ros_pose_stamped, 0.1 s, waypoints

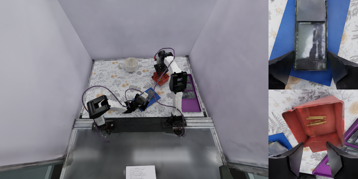R 443 -245 106, 20 7 -98, 34 -94 0, 52. L 196 -53 24, 61 -54 -59, -67 -74 0, 76. Camera -179 -20 952, 49 4 -87, -3 -100 -6
right_pose: {position: {x: 0.4429, y: -0.2453, z: 0.1056}, orientation: {x: -0.980, y: -0.170, z: -0.104, w: 0.017}}
right_gripper: {position: 0.0516}
left_pose: {position: {x: 0.1955, y: -0.0532, z: 0.0239}, orientation: {x: 0.831, y: -0.319, z: 0.426, w: 0.161}}
left_gripper: {position: 0.0762}

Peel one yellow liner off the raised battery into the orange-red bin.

right_pose: {position: {x: 0.4478, y: -0.2445, z: 0.0921}, orientation: {x: -0.976, y: -0.195, z: -0.096, w: 0.019}}
right_gripper: {position: 0.0473}
left_pose: {position: {x: 0.1930, y: -0.0511, z: 0.0200}, orientation: {x: 0.837, y: -0.323, z: 0.413, w: 0.153}}
left_gripper: {position: 0.0578}
